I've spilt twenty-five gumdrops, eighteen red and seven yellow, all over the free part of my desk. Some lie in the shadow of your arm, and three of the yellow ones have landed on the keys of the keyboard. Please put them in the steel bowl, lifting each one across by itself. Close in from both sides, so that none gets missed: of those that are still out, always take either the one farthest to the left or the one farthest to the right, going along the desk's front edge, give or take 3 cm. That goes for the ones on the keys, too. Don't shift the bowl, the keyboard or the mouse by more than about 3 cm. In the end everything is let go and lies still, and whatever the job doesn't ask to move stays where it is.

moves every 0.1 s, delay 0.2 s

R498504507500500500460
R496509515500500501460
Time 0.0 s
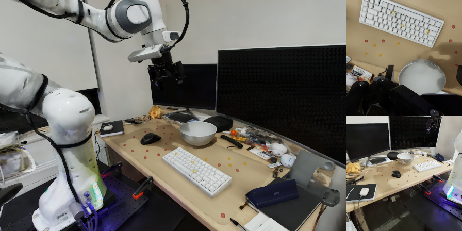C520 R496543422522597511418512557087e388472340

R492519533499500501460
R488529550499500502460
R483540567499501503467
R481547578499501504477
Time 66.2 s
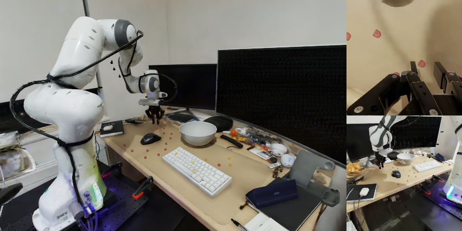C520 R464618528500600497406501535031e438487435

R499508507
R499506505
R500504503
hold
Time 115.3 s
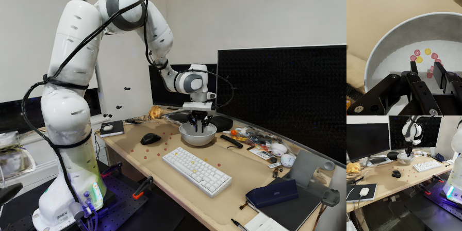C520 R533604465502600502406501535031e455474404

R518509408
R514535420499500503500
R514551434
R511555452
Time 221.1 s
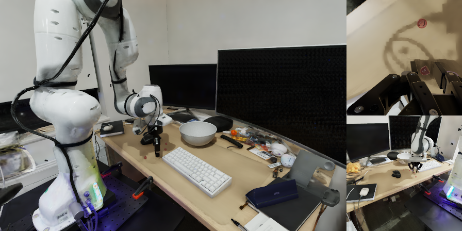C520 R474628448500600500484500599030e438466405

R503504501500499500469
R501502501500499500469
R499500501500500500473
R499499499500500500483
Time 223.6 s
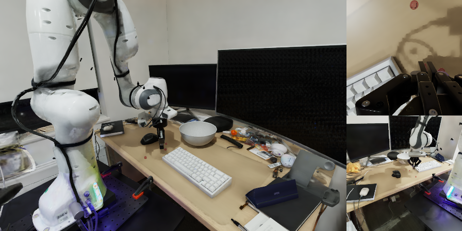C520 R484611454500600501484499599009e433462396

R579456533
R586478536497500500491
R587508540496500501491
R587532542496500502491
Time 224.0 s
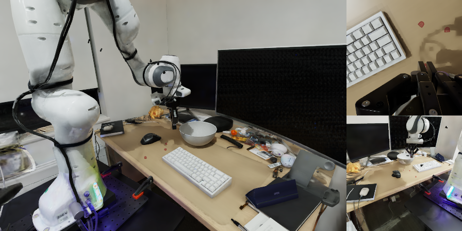C520 R505594463502600504484496599009e436463395

R577554540495500502491
R569568536495499502491
R553569530496499502491
R541564526497499501491
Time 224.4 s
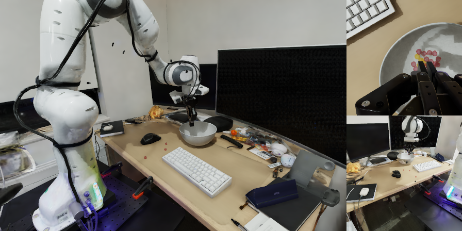C520 R524603471501600502484498599009e446471407

R529548521
R520535518
R513519514
R508508511
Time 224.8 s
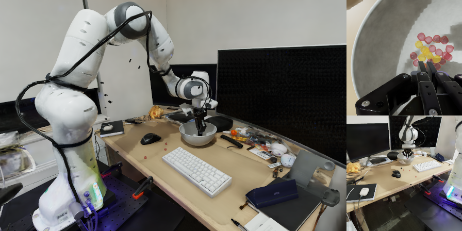C520 R533621476500600499483501599009e457484419

R506501509
R504499508
R503500507
R502501506
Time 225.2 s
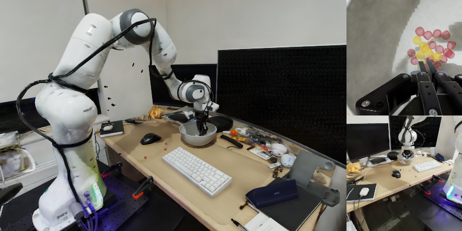C520 R534622477500600499483501599009e459486421

R501501505
R501502503
R501502501
hold
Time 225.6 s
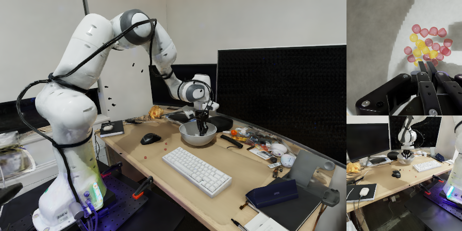C520 R535622478501600500483500598009e459487421

hold
hold
R499499499
R498498499
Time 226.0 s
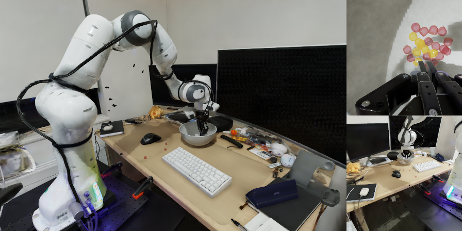C520 R535623478500600500483500599009e459487421

R498499499
R498499499
R498499499
R498499499
R499498499500501501522
R499498500500501500522
R495491500500501500521
R491485500500500500512
R478469499
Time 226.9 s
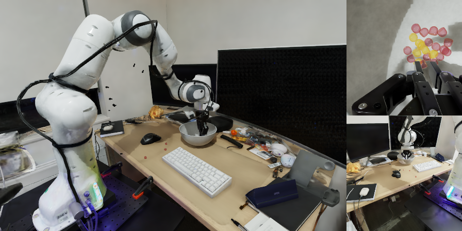C520 R535623478500600500483500599029e459487421

R465455498
R446442495
R431435492
R417439488
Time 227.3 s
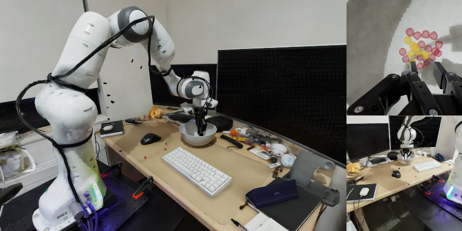C520 R528612481499600501483499598031e452480417

R409447484
R409474482
R413498481
R428528483
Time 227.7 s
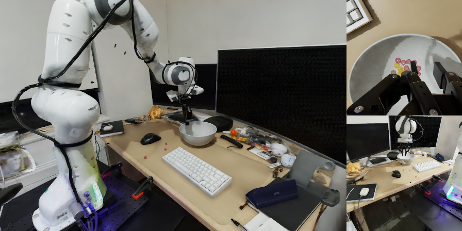C520 R507598482498600500482499598031e442470409

R443549486500501497500
R463557490501501497500
R476557493501501497500
R488546497501501497500
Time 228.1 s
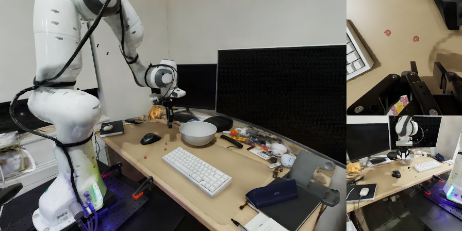C520 R486610477497600499482501598031e436467407

R494536500501501497500
R497522503502501497500
R499511504502501497500
R499504504502501498500
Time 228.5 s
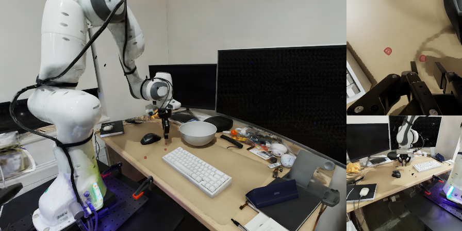C520 R483619476498600498482502598031e438469411

R499501504502501498500
R499501504502501498500
R499501504502501498500
R499501502
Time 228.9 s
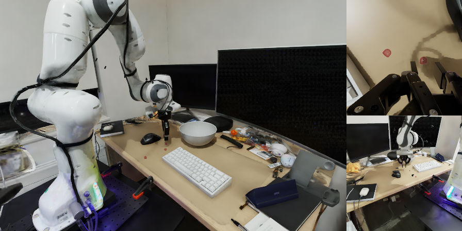C520 R483620476499600498482501598031e438470413

hold
R500502498
R501501497
R502500498
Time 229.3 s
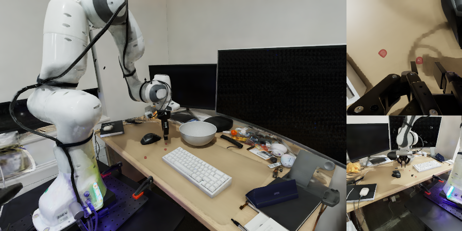C520 R483620477500600500483500599031e438470413

hold
hold
hold
hold
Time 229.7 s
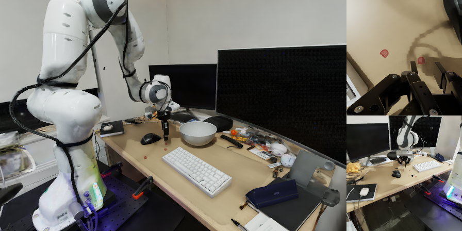C520 R483621477500600500483500599031e438470413

hold
R501504501
R501509502
R502516503
R502523503
R502524503
R501523503
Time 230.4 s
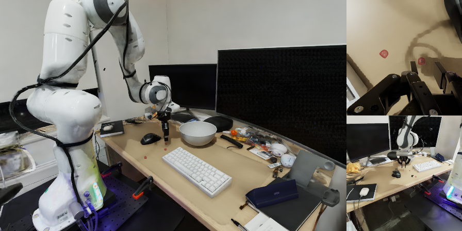C520 R483623477500600500484500599031e439471414

R500518504
R500513504
R500508505
R500504506
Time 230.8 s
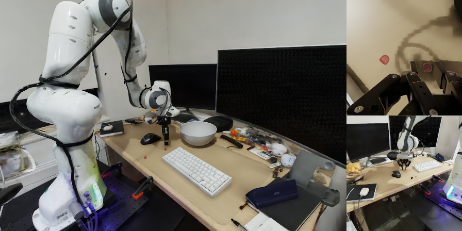C520 R483629475501600499484501599031e440474418

R500502506
R500502506
R500502506
R500502506
R500502505
R500502503
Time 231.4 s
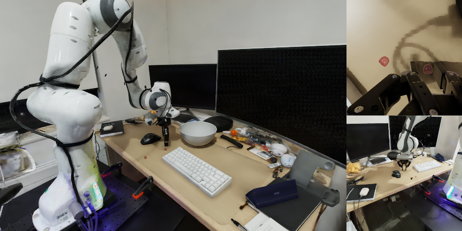C520 R483629476501600500484500599031e441474418

R501502501500499501469
R501501499500500500469
R502501499500500500473
R501500499500500500483
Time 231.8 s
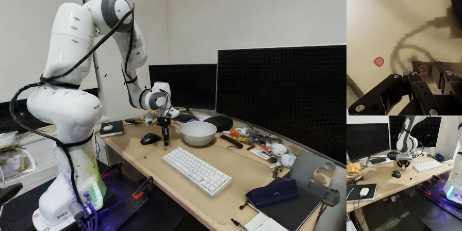C520 R483630477500600500483500599017e441475419

R501500499500500500492
R500499499500500500493
R500499499500500500493
hold
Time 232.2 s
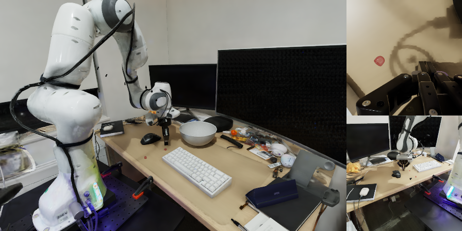C520 R483630477500600500483500599007e441475419

R500492500
R501484500
R503466500
R505449499
R513428498
R520414497
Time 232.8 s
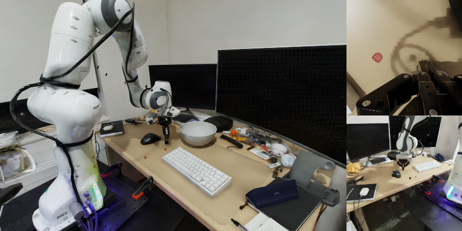C520 R484626479500600501483499599007e440473416

R534417497
R544427498
R558458501
R568486504
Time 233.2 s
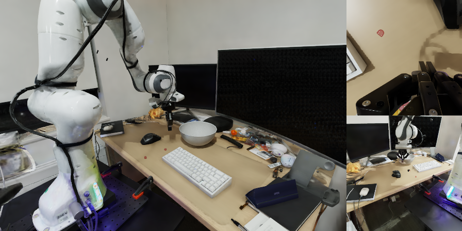C520 R495601481500600503484497599007e438467407

R572518507497500500493
R573542511496500501493
R566556514496500502493
R560562516497500502493
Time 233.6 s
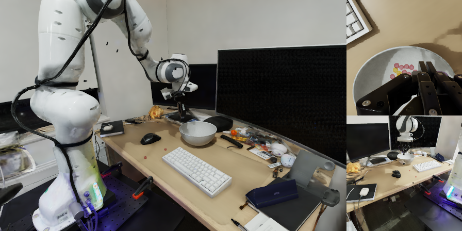C520 R513599482501600503483497599007e443470409

R549556516
R541548516
R531534515
R523524513
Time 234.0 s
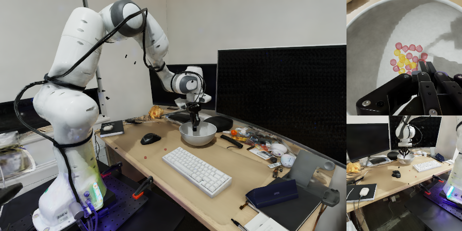C520 R529618484499600500484500599007e455483420

R514513511
R507506508
R503501506
R501499505
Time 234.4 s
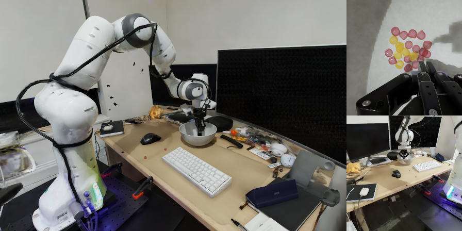C520 R533622486499600500483500599007e459489424

R501499504
R500500503
R500501502
hold
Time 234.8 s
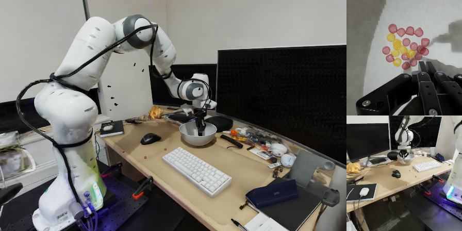C520 R533622487500600500483500599007e459489424

hold
hold
hold
hold
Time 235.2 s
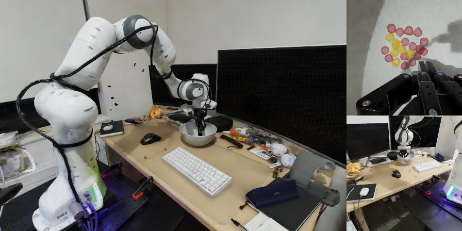C520 R534622487500600500484500599007e459490424

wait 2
R499499500500500500524
R499499500500500500524
R494493497500500500522
R490487495500500500513
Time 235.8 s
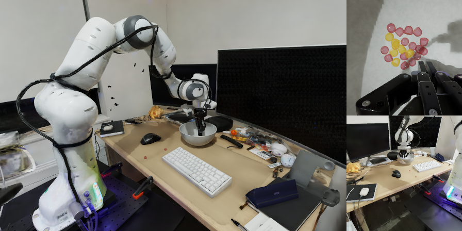C520 R534622487500600500484500599023e459490424

R477473489
R465460482
R447446471
R434437461
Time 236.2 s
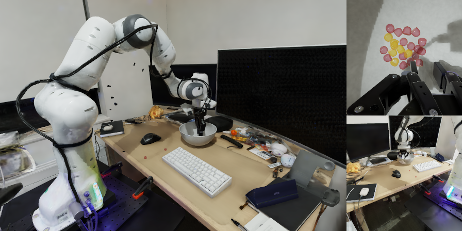C520 R530618487500600501483499598031e455484421

R421440451
R413447444497502499500
R409471441497502499500
R409493440
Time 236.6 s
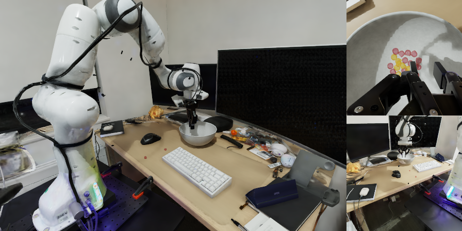C520 R512603480499600501482499598031e445472411

R422520447
R435539455
R453546465501501497500
R465545475
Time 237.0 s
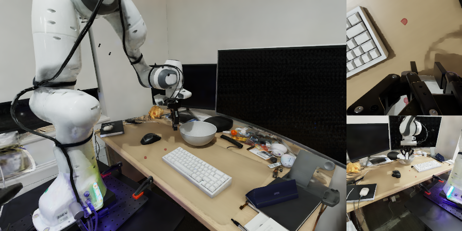C520 R492606468498600499482500598031e436465402

R477535484
R485527491
R491516496
R494508498
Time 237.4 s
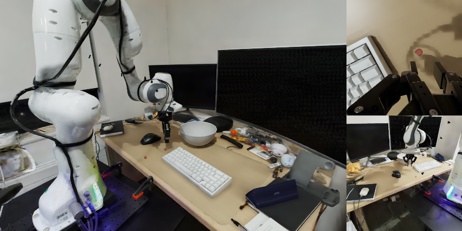C520 R484619461499600499481500598031e436466404

R495502500501503499500
R495499500501503499500
R495499500501503499500
R495499500
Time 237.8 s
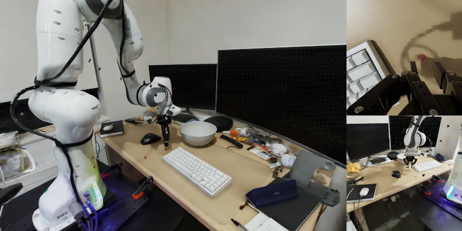C520 R484621461500600499481501598031e437467406

R495499500
R496499499
R497498499
R499497498
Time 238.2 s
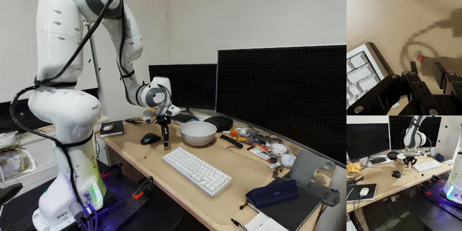C520 R483621461500600500483500599031e437467406

R500497499
R500497499
R500497499
R500498499
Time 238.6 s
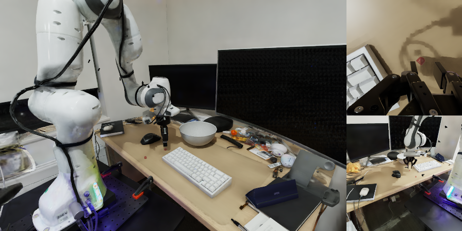C520 R483621461500600500484500599031e437467406

hold
hold
hold
hold
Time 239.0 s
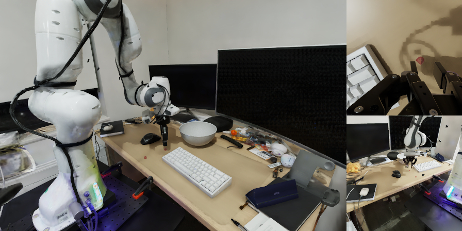C520 R483620461500600500484500599031e437466405

hold
hold
hold
R502505500
R502510501
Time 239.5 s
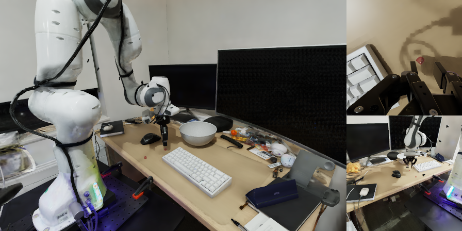C520 R483620461501600500483500599031e437466406

R503517501
R503524502
R504527503
R504528504
R503523504
R503518504
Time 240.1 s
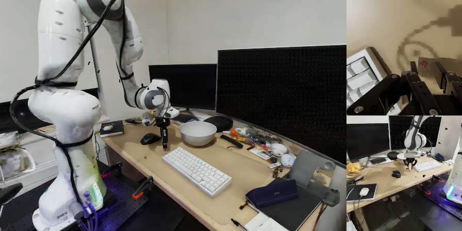C520 R482625460501600499483501599031e438468408

R504513505
R504509506
R505507506
R505506506
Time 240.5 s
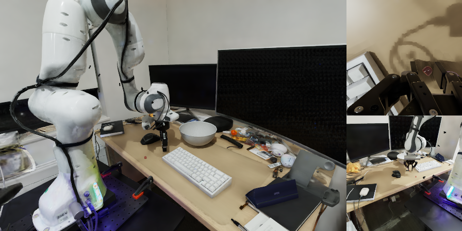C520 R482628459501600499483502599031e439469411

R505506506
R504506506
R504506506
R504506504
R503504502500499501469
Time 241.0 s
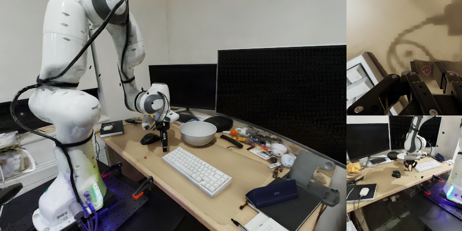C520 R482629460501600500484500599031e440470411

R502502501500499500469
R500500500500499500472
R498497499500499500483
R498498498500500500491
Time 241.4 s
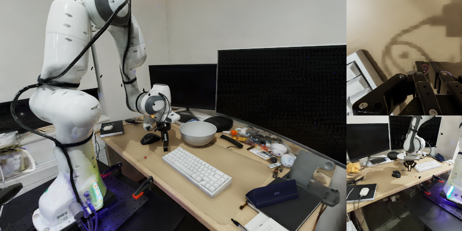C520 R483630461500600500484500599009e441471412

R498497498500500500491
R498497498500500500491
R498497498
R498497498
R498497498
R498497498
R498497498
R498497498
R498497498
R498497498
R498497498
R498497498
R498498499
R499499499
hold
